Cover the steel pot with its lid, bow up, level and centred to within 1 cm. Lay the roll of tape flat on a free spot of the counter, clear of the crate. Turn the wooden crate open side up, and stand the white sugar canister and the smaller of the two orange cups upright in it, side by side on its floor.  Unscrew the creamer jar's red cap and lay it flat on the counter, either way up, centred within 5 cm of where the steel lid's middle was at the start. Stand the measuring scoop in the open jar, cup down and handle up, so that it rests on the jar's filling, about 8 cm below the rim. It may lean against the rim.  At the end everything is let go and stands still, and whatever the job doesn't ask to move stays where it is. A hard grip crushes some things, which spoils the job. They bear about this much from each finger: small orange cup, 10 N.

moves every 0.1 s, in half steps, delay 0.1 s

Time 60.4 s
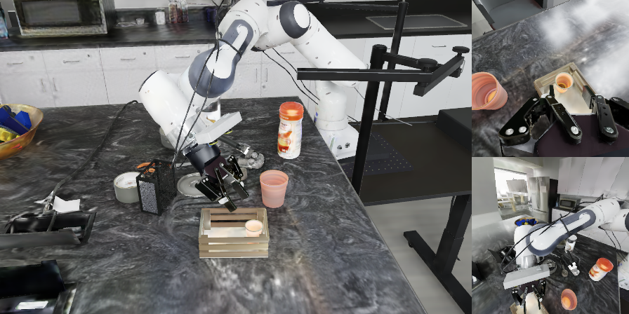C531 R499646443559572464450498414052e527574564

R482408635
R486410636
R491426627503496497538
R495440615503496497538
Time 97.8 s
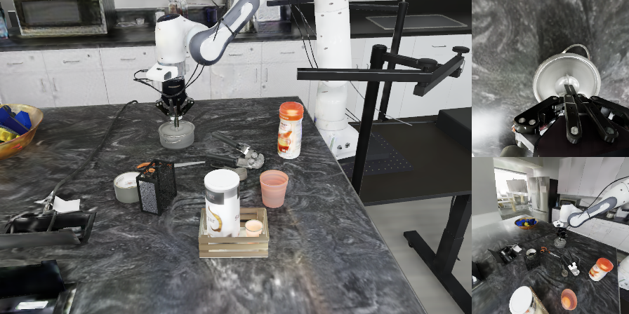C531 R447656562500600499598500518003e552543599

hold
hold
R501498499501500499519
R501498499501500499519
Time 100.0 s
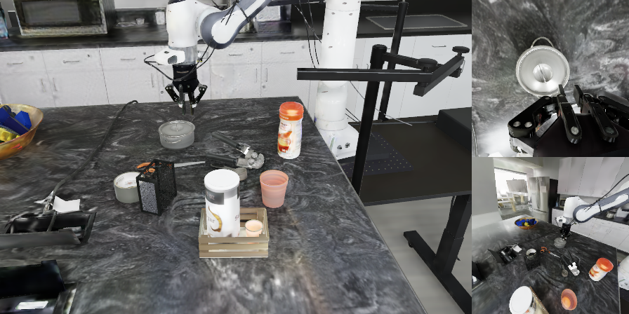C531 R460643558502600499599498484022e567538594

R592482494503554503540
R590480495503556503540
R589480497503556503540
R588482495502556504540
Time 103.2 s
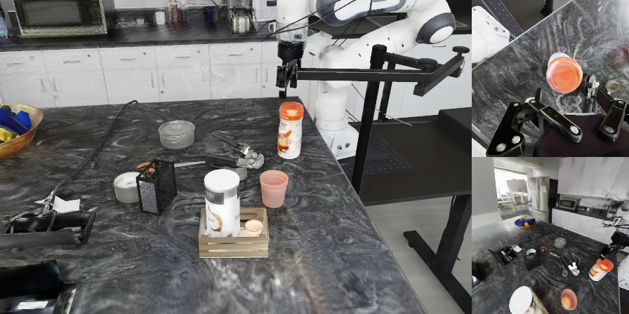C531 R538623543502600501456502410090e648568584

R520498497497516503500
R514500497497512503500
R507500498497508503500
R503502500497504503500
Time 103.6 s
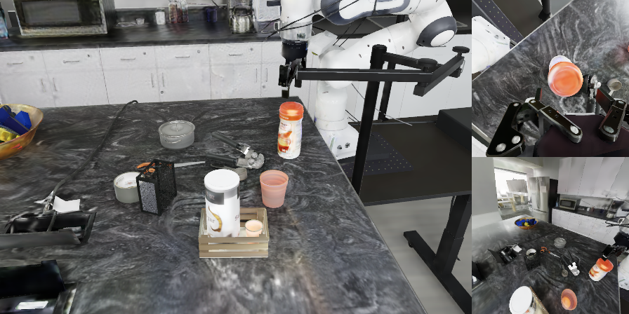C531 R540622542502600501450502413090e650570584

hold
hold
hold
hold
hold
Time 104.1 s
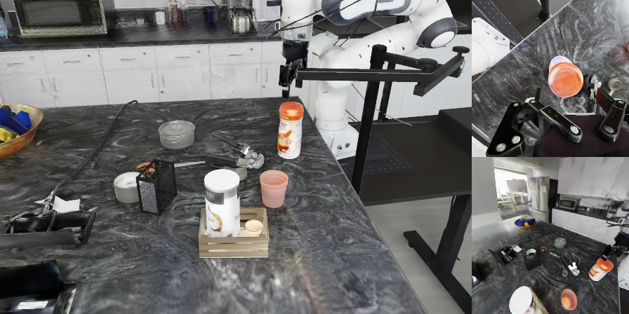C531 R541622542501600501449501414090e650571584

hold
hold
hold
R496498499
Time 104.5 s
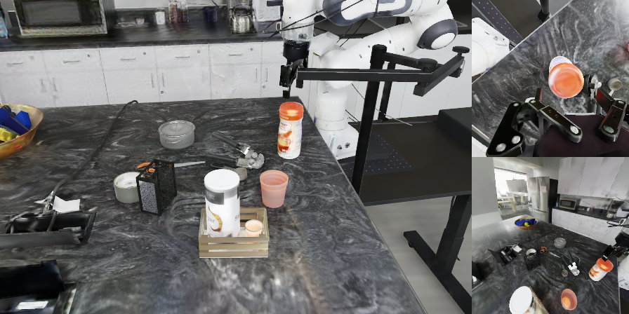C531 R541623543501600500449501414090e651572584

R497520497
R497536497
R499548499
R499550499
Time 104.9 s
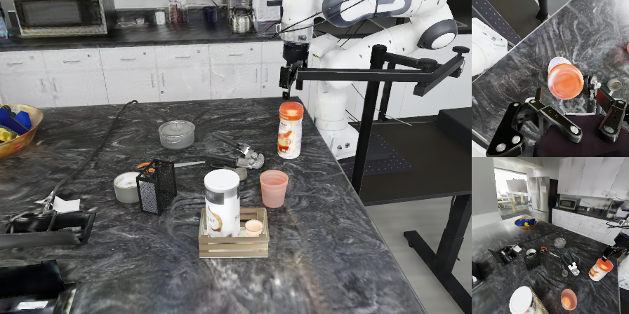C531 R541625542501600499449499414090e651572585

R499544499
R499536499
R499526499
R499524499
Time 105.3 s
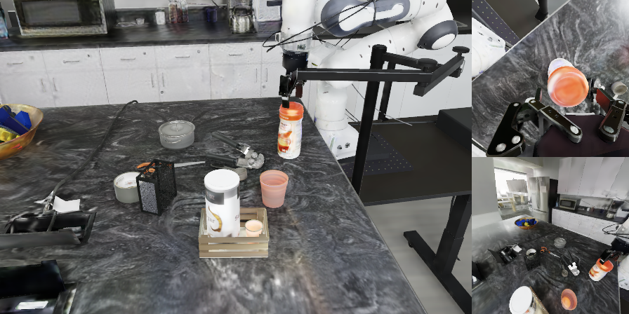C531 R541631542501600499449499414090e652572586

R497522497
R497524497
R499524499
R499518499
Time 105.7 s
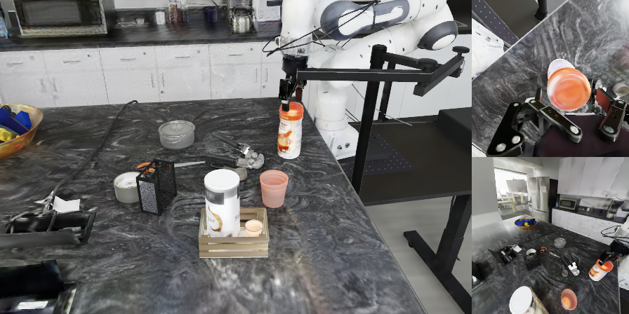C531 R541633542501600498448499414090e652573586

R499512499
R499508499
R499506499
R499506499
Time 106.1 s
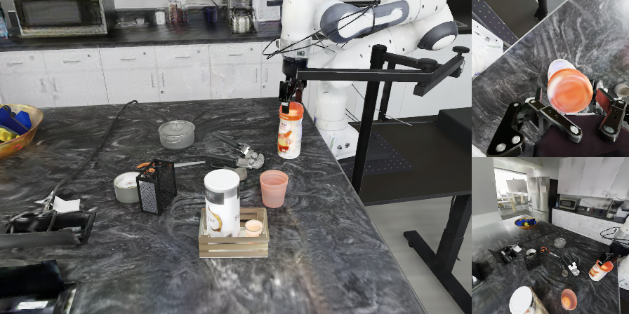C531 R541635542501600499448499414090e652573586

R499504499
hold
hold
hold
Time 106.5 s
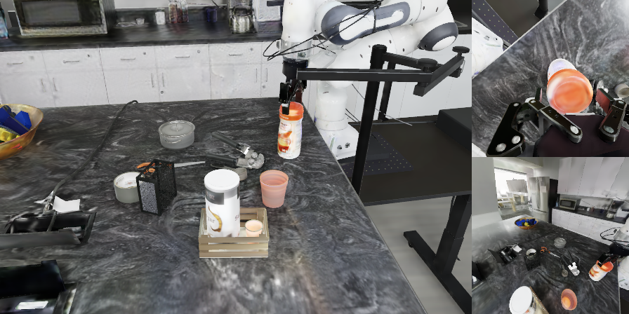C531 R541635542500600500449500414090e652573586

hold
hold
R497500500499500501460
R497500500499500501460
R499500501500500500460
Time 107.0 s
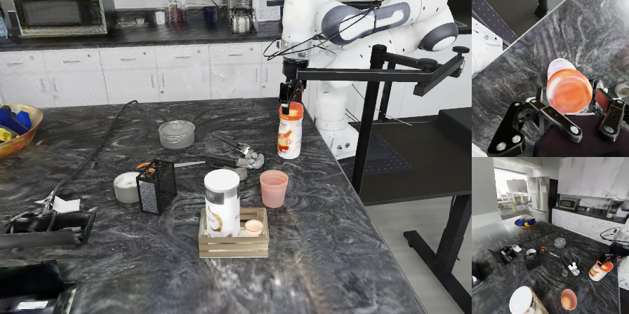C531 R541635542500600500449500414083e652573586

R501500501500500500460
R501500501500500500460
R501500501500500500460
R501500501500500500460
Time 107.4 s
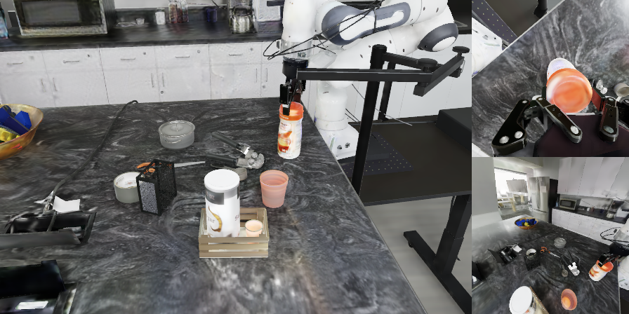C531 R541635542500600499449499414074e653574586

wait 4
R501504501
R501508501
R501508501
R501508501
R501508501
R501508501
R500508500
R500508500
R500508500
R500508500
R500508500
R500508500
R500508500
R500508500
R500508500
R500508500501454499490
R500508500501406499490
R501508501501368499490
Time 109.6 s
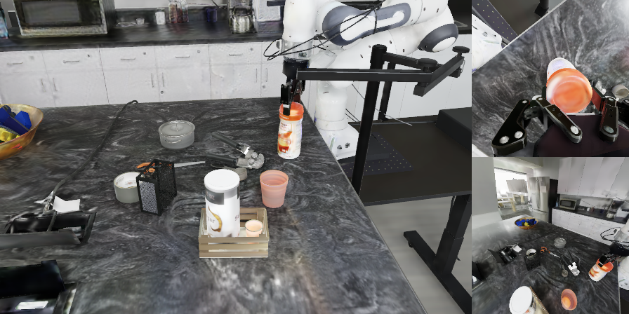C531 R541635542498600499457499410074e653573588

R500508506503350497490
R499508507504342496490
R499508507506338494490
R499508507506336494490
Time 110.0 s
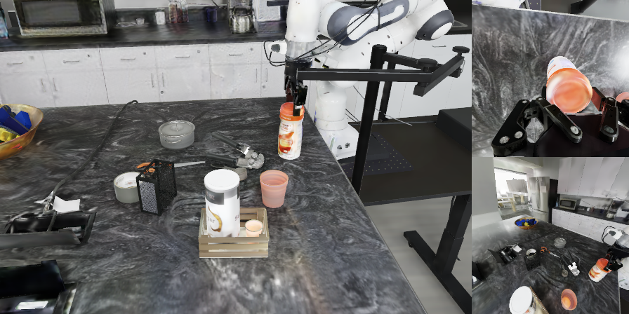C531 R541635541496600498528499404074e649567599

R497508506506336494490
R496508507506384494490
R496508507506432494490
R495508509506466494490
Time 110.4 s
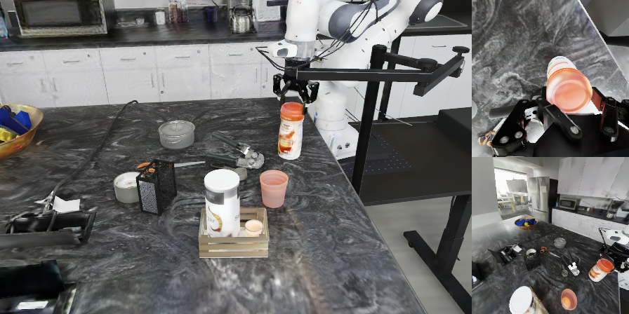C531 R542635541498600497583500445074e642560611

R495508511507482496490
R495508511507488496490
R495508511507492496490
R495508511507492496490
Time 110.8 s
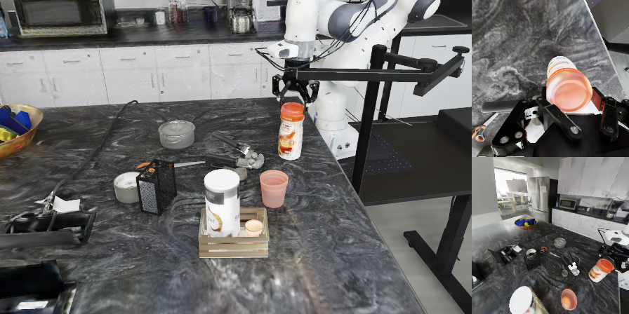C531 R542635540498600496588500452074e641559612

R495508511507492496490
R495508511507492496490
R495508511507494496490
R495508511507494496490
R495508511507494496490
R495508511507494496490
R495500511507494496490
R495492511507494496490
R495482511507494496490
R495470511507494496490
R495460511507494496490
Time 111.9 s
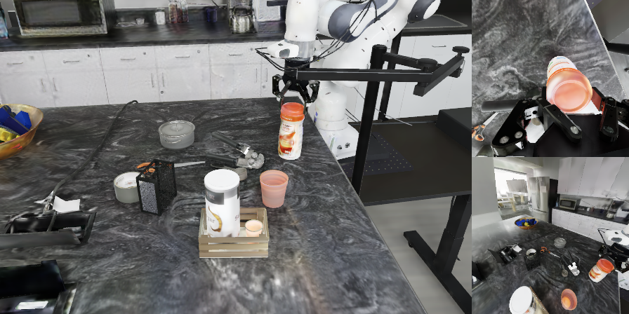C531 R542635540498600497588500452074e641559612

R496450510507494496490
R495452509506494497490
R493456507506494497490
R493464507506496497490
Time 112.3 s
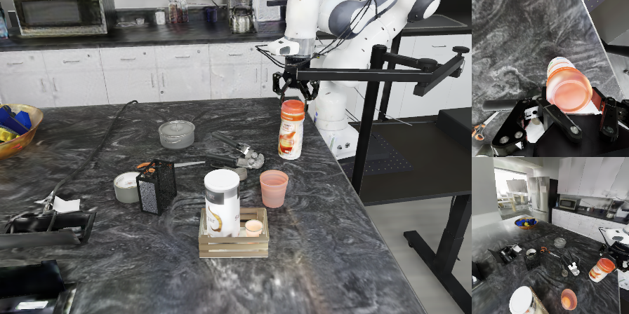C531 R542633541498600497588500453074e641559613

R492468509506496497490
R492470509506496497490
R492470509506496497490
R493474504
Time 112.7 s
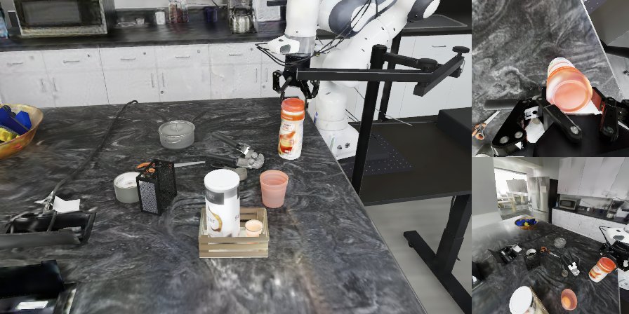C531 R542631541499600499589501454074e640558613

R493484502
R494494500
hold
hold
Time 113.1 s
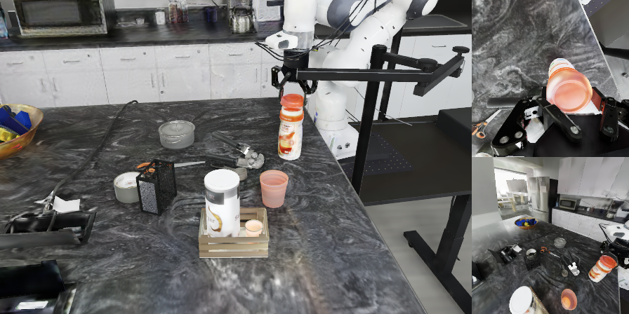C531 R541629542500600500589500455074e639557613

hold
hold
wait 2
R470478482499506501490
R440456465499510501490
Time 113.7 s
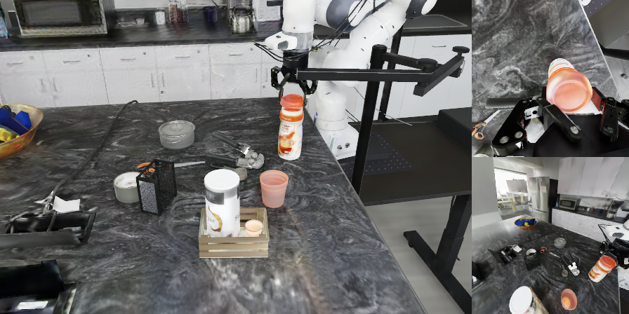C531 R541629541501600500589500455074e637555612

R417452451499514501490
R405460440500518500490
R402474434500518497490
R427490444501516496490
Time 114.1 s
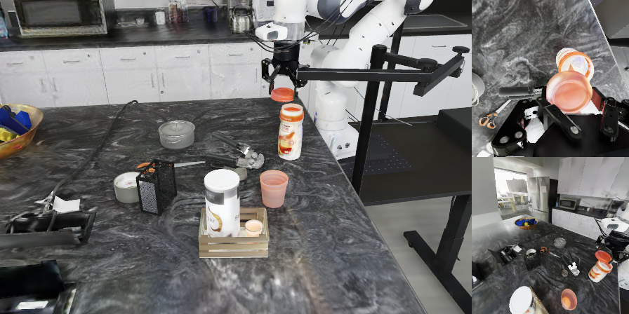C531 R531621537499600499587501451074e632551606

R428496442503516497490
R425496439501516499490
R417494434501518501490
R432496443500516500490
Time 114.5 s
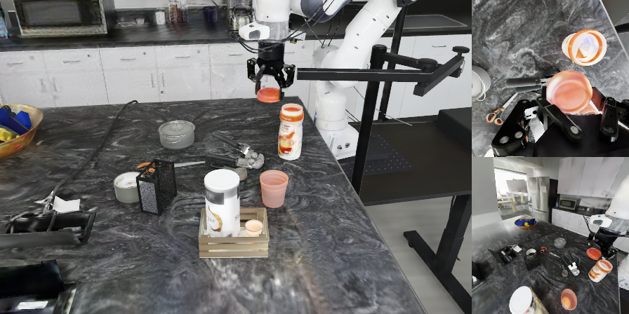C531 R521619531500600500584499446074e620544599

R429500441500516500490
R424502438500516500490
R416502431499518501490
R432504441499514501490
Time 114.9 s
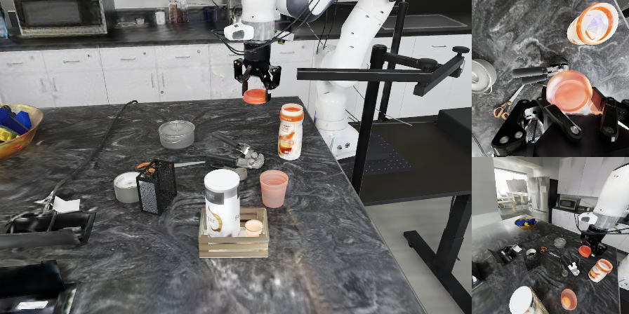C531 R511618525500600500581500442074e609540594

R432514438499516501490
R428522436500518500490
R422528431499520501490
R439524439497516500490
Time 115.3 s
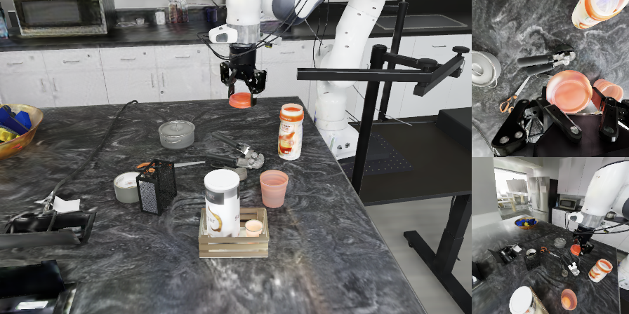C531 R501619520500600501578501437074e597537591

R441538440496516499490
R441548440497518500490
R436560436497520500490
R452550443497516500490
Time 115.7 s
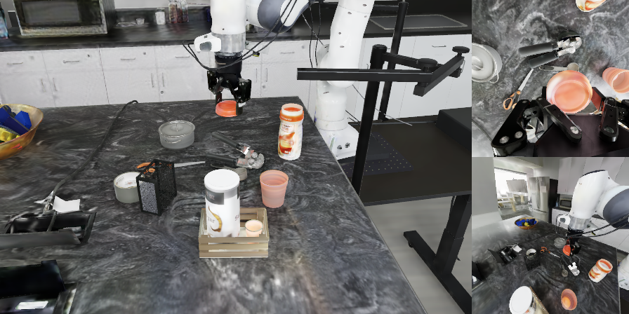C531 R492624515500600501573501432074e584537589

R458560446496516499490
R459568447496516499490
R458578446497518500490
R469564451497514500490
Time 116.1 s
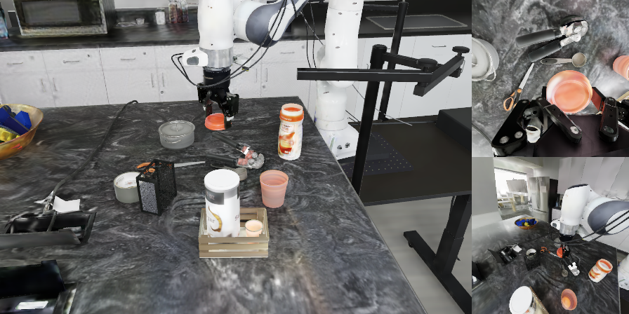C531 R484632511500600501569501428074e572538588

R471570450496514499490
R471574450494516500490
R469582445496518502490
R479568450496514502490
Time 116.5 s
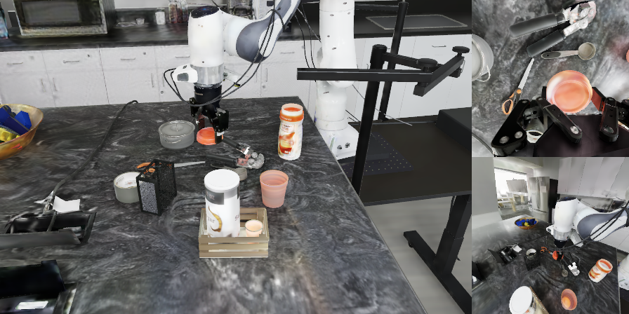C531 R478642508500600502565501424074e561541587

R478572448494514500490
R475576448494516500490
R469584448496518502490
R478570454497514500490
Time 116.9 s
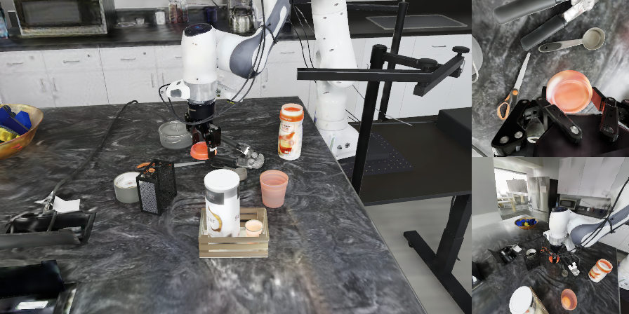C531 R474652504500600501561501421074e552545586

R485570455497512500490
R491566458497510500490
R495562462496510502490
R498558465496508502490
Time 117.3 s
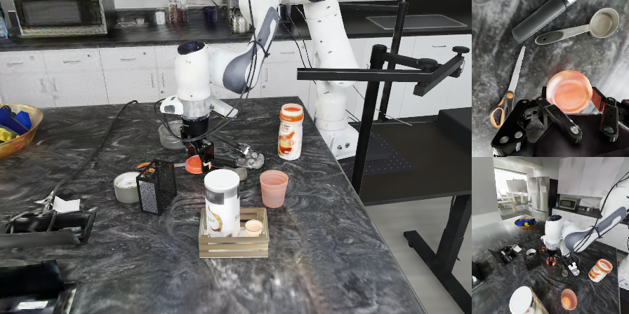C531 R470662502501600501558501418074e544549584

R501550467496508502490
R502540469496508502490
R504534470497506503490
R505524472497506503490
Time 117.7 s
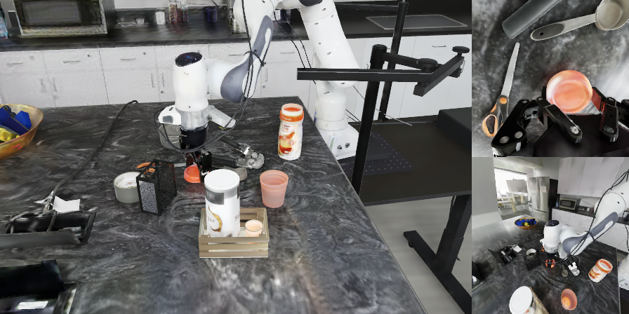C531 R469668501501600501557500418074e540552583

R506522473497506503490
R508522474497506503490
R509526476
R509528476
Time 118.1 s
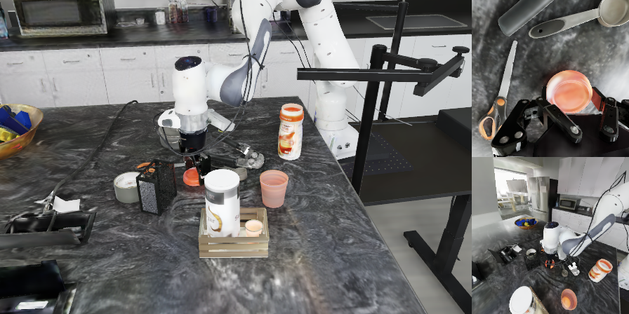C531 R468671501501600501556500417074e538553582

R512524476
R512518476
R512514476
R511510477
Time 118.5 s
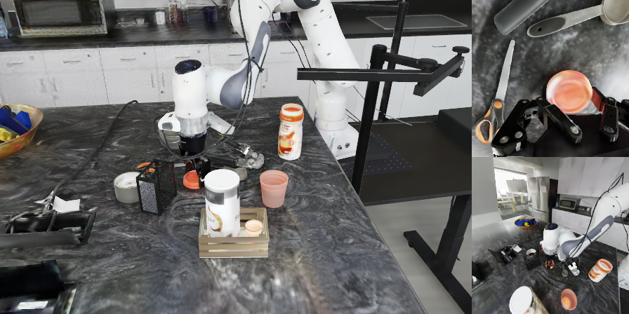C531 R468673500501600501556500417074e537554582

R511510477
R511510477
R512508481
R508506489
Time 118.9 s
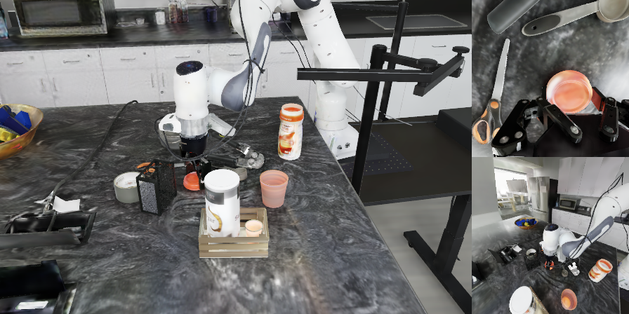C531 R469673498500600500555500417074e537554581

R504504498
hold
R500500506
R502500504
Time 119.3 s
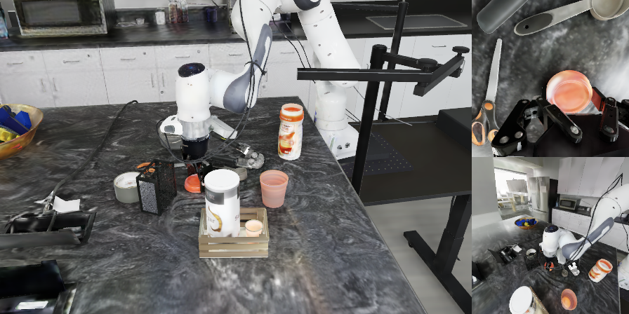C531 R469674497500600499554500416074e537555580

R503500503
hold
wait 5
R501496501500500500516
R501496501500500500516
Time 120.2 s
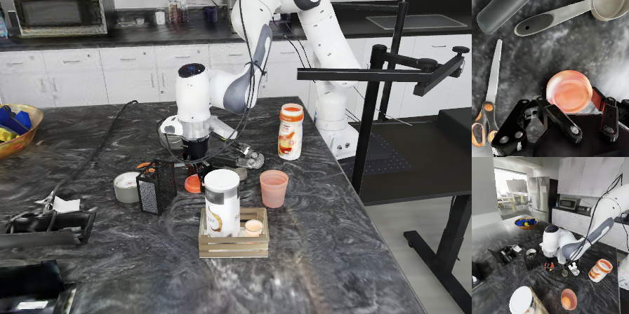C531 R469674497500600499554500416074e537555580

R501496501500500500516
R501496501500500500511
hold
hold
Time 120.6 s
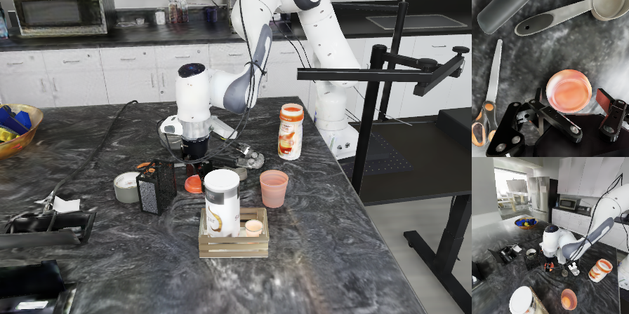C531 R469674497500600499554500416090e537555580

hold
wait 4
R500476500
R500450500
R506428506498510496500
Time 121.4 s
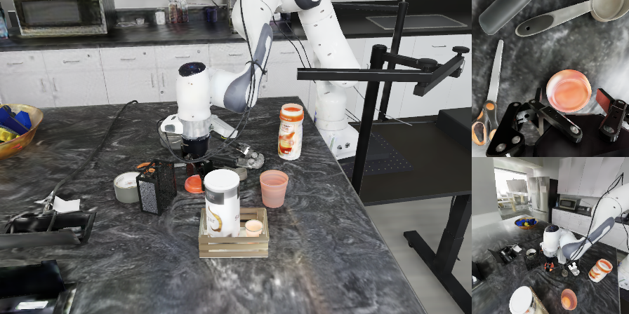C531 R469673497499600499554500416090e538554581

R513412512497520492500
R522432521495534487500
R527456523494544486500
R535480528494550483500
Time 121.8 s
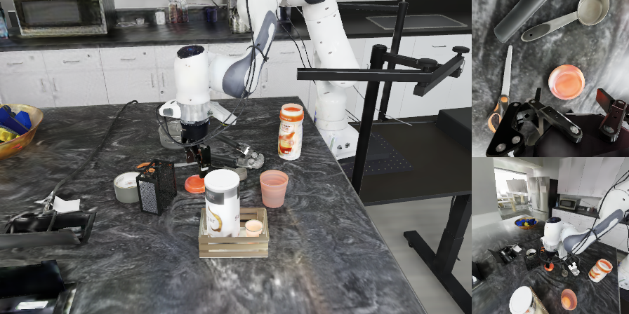C531 R469662499500600497545497411090e543550583

R539494529495552482500
R536498529495552482500
R535496528495554482500
R533492526494554483460
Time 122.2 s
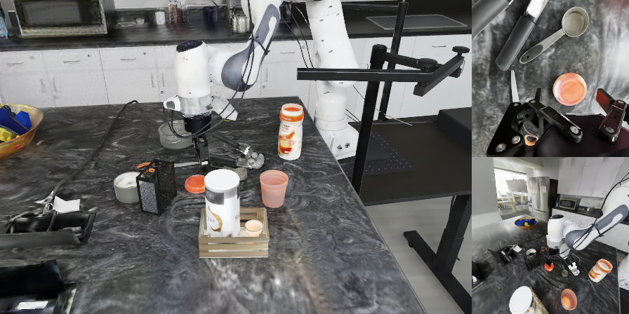C531 R473661503506600493521492403090e547547585

R532490525494554483460
R530490526495554482460
R529490525495554482460
R529490525495554482461
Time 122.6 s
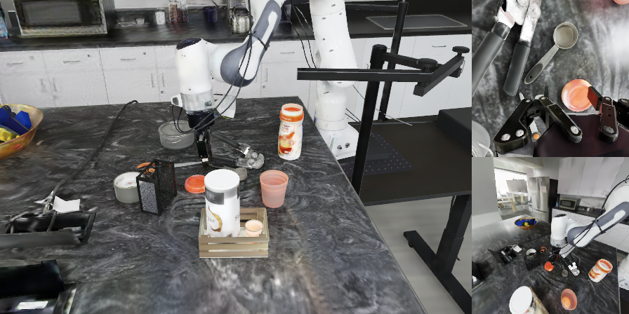C531 R478661507512599489494490401063e550545587

R529490525497554480470
R527488523500554480480
R529488522500554480491
R530486521498550479500
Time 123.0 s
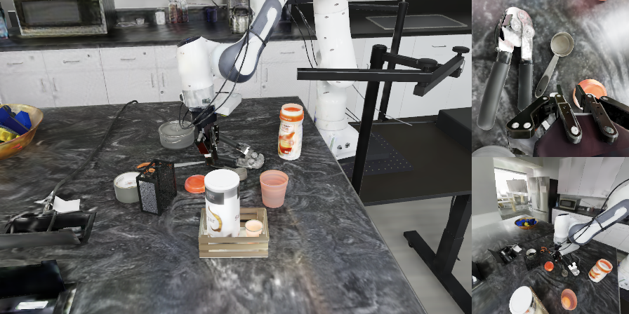C531 R481661511516597484468490406028e554543588

R529486519500544480500
R526486516500538480500
R520486508500526486500
R518486504500524486500
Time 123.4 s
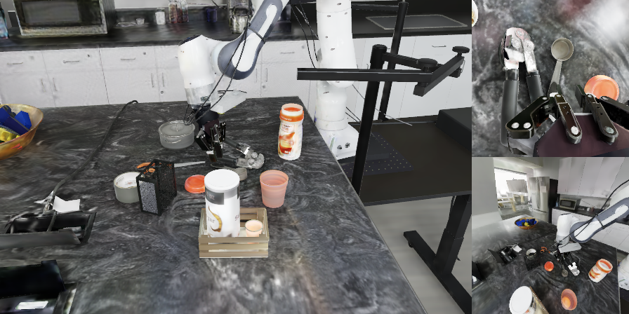C531 R484661515520596481448494415029e557542589

R518486504498526484500
R520486505498528484500
R519486507498526484500
R516486504498518487500
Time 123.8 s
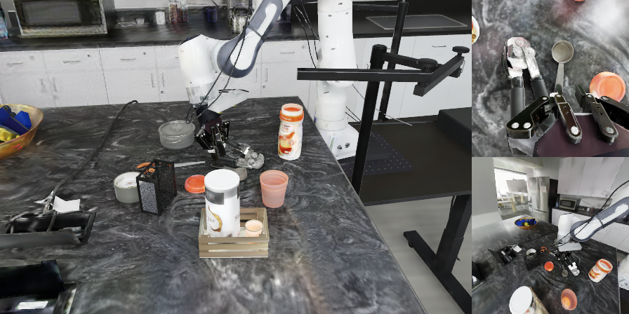C531 R485661517522595479438497422029e558541589

R513484498498512490500
R508484494497506492500
R508486491497504494500
R508486491497504494500
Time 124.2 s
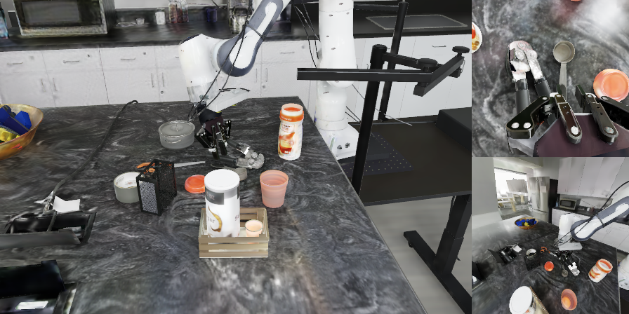C531 R486661518523595479434499425029e559541590

R507486490497504494500
R504488493497502494500
R501490493
R498494493
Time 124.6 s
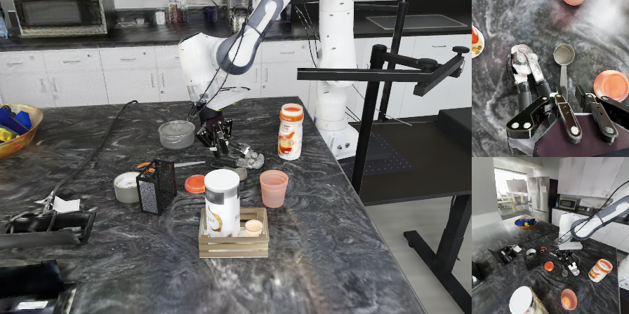C531 R487660518524594477433500426029e560541590

R497496492
R498498493
R497500494
R497502497
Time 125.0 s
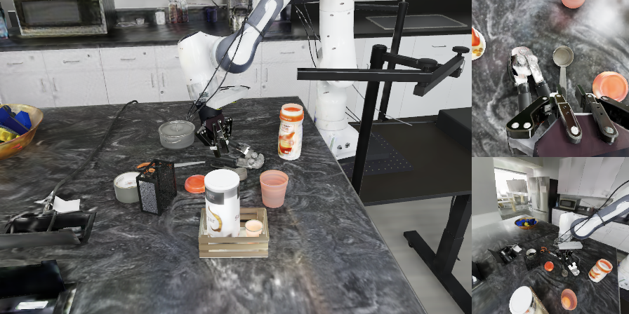C531 R487659517525594477433500426029e560541590

R497504500
R497504500
R499504499
R499504499
R499504499
R499504499
hold
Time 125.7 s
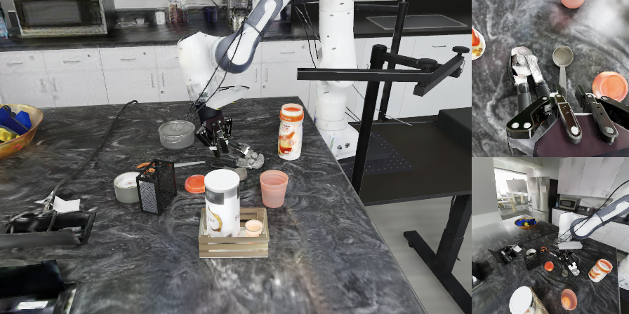C531 R487659517525594477433500426029e560541590

hold
hold
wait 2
R500520503
R499536504
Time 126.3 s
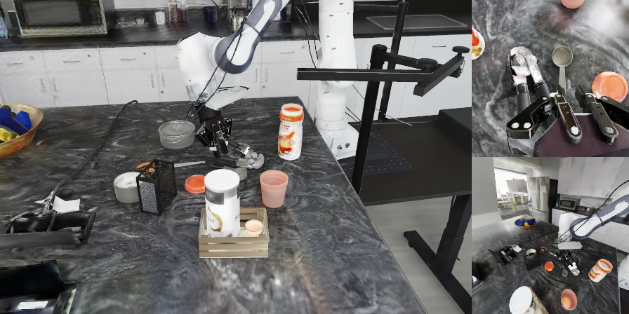C531 R487659517526594477433500426029e559541590

R500548506500498503500
R497552506
R497548509502498504500
R497542509
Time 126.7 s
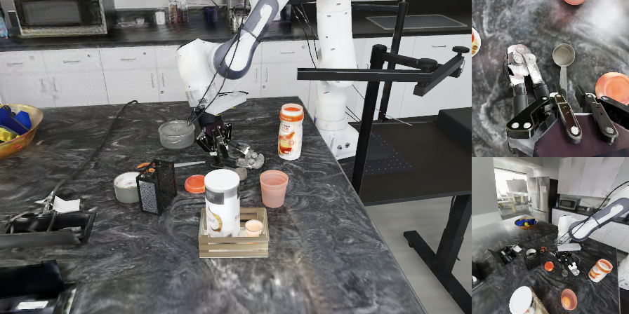C531 R487664517527593476433500425029e556542589

R496532510503498506500
R496528510503498506500
R497528511503498506500
R497528511504498507500
